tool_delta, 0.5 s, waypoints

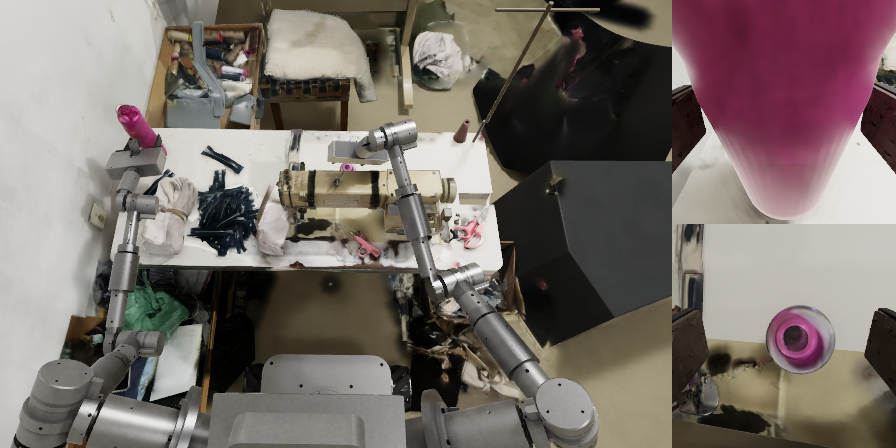R 29 1047 624, -19 91 37, 98 19 4, 78. L -611 1109 732, -12 39 91, 99 0 13, 78. Camera 1207, -1 93 37, 100 1 0

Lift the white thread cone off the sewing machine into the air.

R481511552500485499501 L512500422500498501500
